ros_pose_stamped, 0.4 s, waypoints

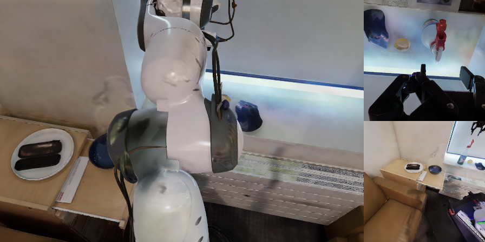R 652 -406 407, 17 -10 -98, 62 79 2, 58. Camera 9 -3 988, 53 -30 -79, -49 -87 0
pose: {position: {x: 0.6516, y: -0.4061, z: 0.4068}, orientation: {x: 0.325, y: 0.940, z: -0.022, w: 0.099}}
gripper: {position: 0.0578}

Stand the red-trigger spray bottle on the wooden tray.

pose: {position: {x: 0.6463, y: -0.4164, z: 0.4068}, orientation: {x: 0.334, y: 0.937, z: -0.021, w: 0.098}}
gripper: {position: 0.0576}
